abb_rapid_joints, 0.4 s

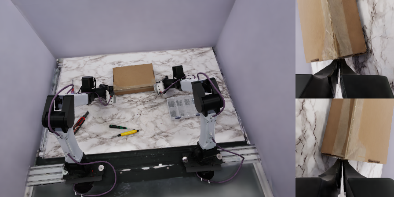R joints 9 121 69 2 -49 -99, 471 -124 35, 28 82 -50, 67 21 71, 0. L joints -6 116 60 13 47 96, 464 159 43, 39 -78 -49, -64 15 -75, 0. Camera -129 -25 949, 48 -3 -88, -9 -100 -2
T_ROB_R: MoveAbsJ [9.2,121.4,69.5,1.7,-49.5,-98.8], vmax, fine, tool0;
T_ROB_R: g_MoveTo 0.0;
T_ROB_L: MoveAbsJ [-6.4,116.2,59.6,12.5,47.3,95.7], vmax, fine, tool0;
T_ROB_L: g_MoveTo 0.0;

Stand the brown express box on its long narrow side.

T_ROB_R: MoveAbsJ [9.2,121.1,69.3,2.6,-49.0,-98.2], vmax, fine, tool0;
